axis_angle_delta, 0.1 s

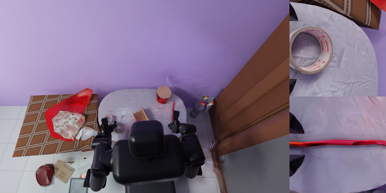R 296 -258 43, 30 -8 -95, -23 -97 1, 39. L 399 313 18, 70 8 -71, 11 -99 0, 94. Camera -100 12 1440, 46 -3 -89, -10 -99 -2

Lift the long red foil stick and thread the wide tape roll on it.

right position: 0.5 -0.3 -1.4; rotation: 0.44 0.90 0.00 1.1; gripper: 3.8
left position: 1.6 0.1 -0.3; rotation: 0.45 -0.85 -0.29 0.2
